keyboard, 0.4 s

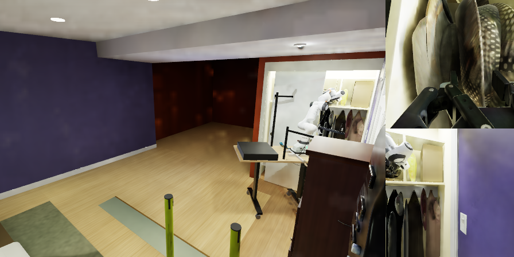R 2127 377 3087, 13 41 90, 17 -91 38, 49. Camera 1067, 0 26 96, 100 0 0

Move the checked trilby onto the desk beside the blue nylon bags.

> x1
